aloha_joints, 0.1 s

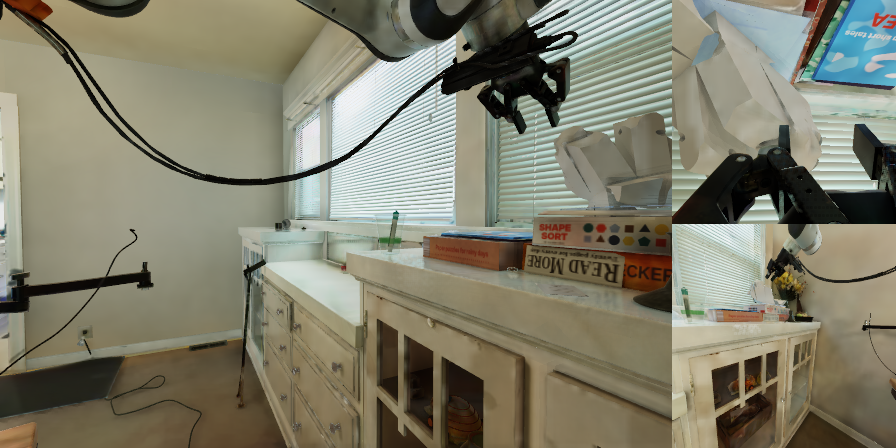R joints -15 23 -1 -77 14 147 -19, 824 -214 271, 72 -5 -69, 7 100 0, 50. Camera 187 -447 114, 62 78 -3, 78 -62 -1
[-0.264, 0.405, -0.012, -1.352, 0.244, 2.559, -0.339, 0.57]

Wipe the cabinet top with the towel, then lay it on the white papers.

[-0.266, 0.401, -0.009, -1.352, 0.245, 2.554, -0.342, 0.57]
